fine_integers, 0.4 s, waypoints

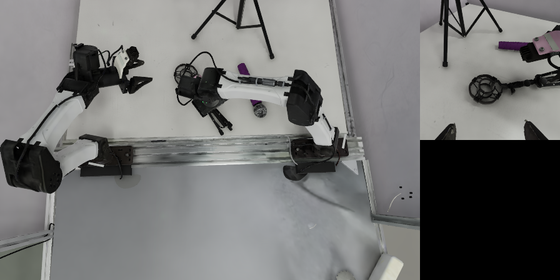R 173 -2 95, 22 -4 -97, -54 83 -16, 71. L 253 220 194, 36 -81 -46, -91 -42 3, 68. Camera -167 13 990, 22 0 -98, -4 -100 0
17287,-173,9510,-8482,28130,-1554,7118,25297,21955,19422,19364,-12053,11445,6773

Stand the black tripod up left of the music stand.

16459,433,9119,-8877,28474,-2265,7000,24502,21021,20959,18619,-12772,11334,6706
